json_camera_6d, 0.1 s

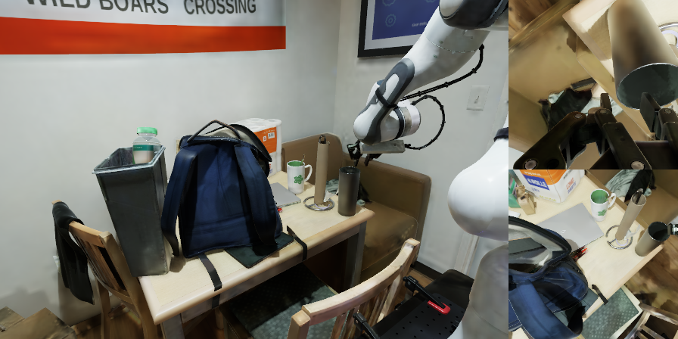R 409 -25 1049, 5 68 74, -100 1 5, 36. Camera 588, -4 -94 -35
{"arm": {"position": [0.409, -0.025, 1.049], "rotation": [-0.026, 0.737, -0.676, -0.998, 0.014, 0.054], "gripper": 0.036}}

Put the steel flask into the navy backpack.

{"arm": {"position": [0.413, -0.009, 1.063], "rotation": [-0.026, 0.737, -0.676, -0.998, 0.015, 0.054], "gripper": 0.036}}
